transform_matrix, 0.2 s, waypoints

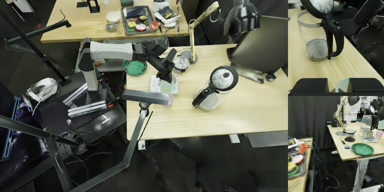R 488 -42 199, 74 -46 -49, -48 -87 9, 5. Camera 318 -453 831, 3 46 -89, 100 -6 0
matrix: 0.472 -0.480 0.739 0.488 -0.168 -0.872 -0.460 -0.042 0.866 0.093 -0.492 0.199; gripper: 0.005

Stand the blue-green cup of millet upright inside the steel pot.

matrix: 0.485 -0.263 0.834 0.491 -0.036 -0.959 -0.282 0.006 0.874 0.106 -0.474 0.209; gripper: 0.000
